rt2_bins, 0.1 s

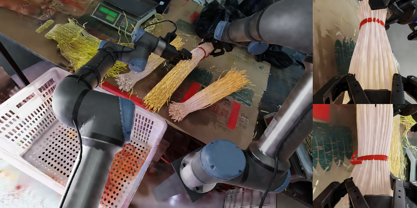R 525 -677 113, 45 44 -78, 68 40 62, 64. L 465 -558 95, -50 -80 -33, -46 -8 88, 61. Camera 9 1 690, 42 -38 -83, -46 -87 17

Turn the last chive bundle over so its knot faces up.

0 129 129 128 127 130 128 182 127 128 128 129 126 128 1
